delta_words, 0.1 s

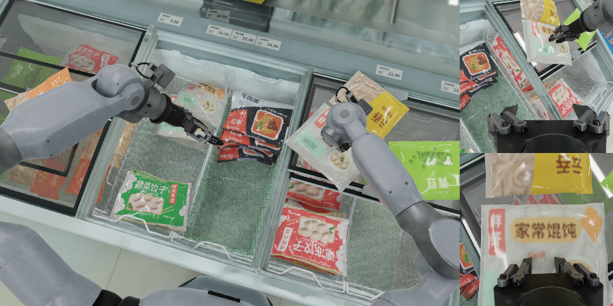R 320 1160 464, 16 97 19, 71 2 -71, 36. L -41 972 412, 66 75 -6, 50 -50 -70, 90. Camera 1254, 0 94 35, 100 0 0

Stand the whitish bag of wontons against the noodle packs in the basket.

R left 2 up 6 close 36 L right 0 tipaway 0
